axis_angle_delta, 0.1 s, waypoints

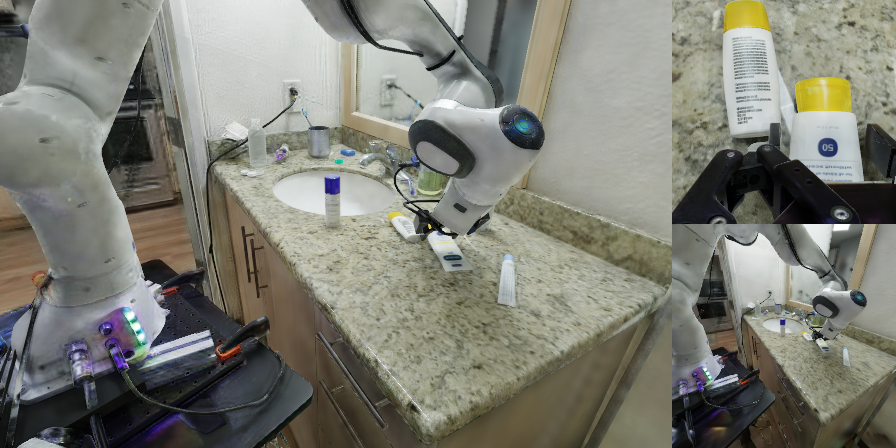R 566 -271 19, 39 48 -79, 77 -63 0, 65. Camera -92 -594 388, 65 62 -44, 69 -72 0

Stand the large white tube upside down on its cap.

position: 0.0 0.0 -0.3; rotation: -0.02 0.46 -0.89 0.5; gripper: 6.6
